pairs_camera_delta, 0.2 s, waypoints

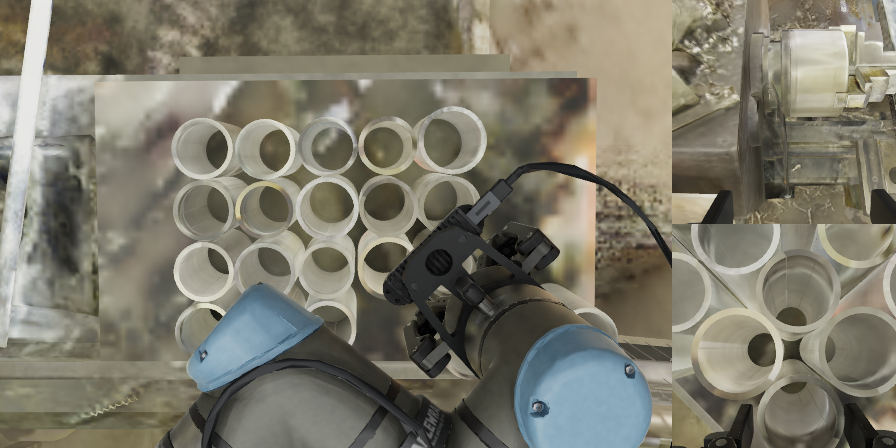R 103 43 857, -13 -21 97, 70 -71 -6, 62. L -1119 296 613, 2 -54 84, 100 0 -2, 88. Camera 1008, -2 7 -100

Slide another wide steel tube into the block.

R: position x=+1 y=+11 z=-36 rotation rx=-0.2 ry=-0.2 rz=-0.3 grip=-2 | L: grip=+1
